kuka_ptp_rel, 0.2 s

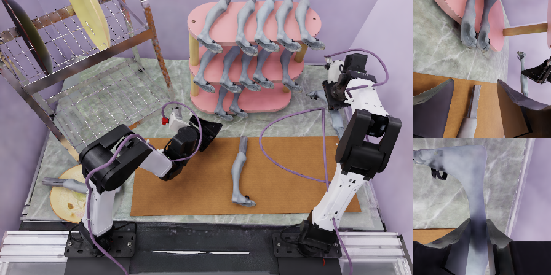R joints -16 115 93 -38 -1 -26, 455 -452 103, 49 -13 -86, 12 -97 22, 21. L joints -44 114 43 53 -17 -75, 369 -31 75, 86 -43 -27, 8 -41 91, 59. Camera -184 19 944, 52 -2 -86, 0 -100 3

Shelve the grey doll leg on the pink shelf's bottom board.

R: PTP_REL {A1 0.06, A2 -4.59, A3 -5.24, A4 -0.49, A5 -2.73, A6 -3.40}
R: GRIP(0.0)
L: PTP_REL {A1 1.53, A2 -0.92, A3 -1.16, A4 0.54, A5 5.33, A6 1.10}
L: GRIP(60.0)
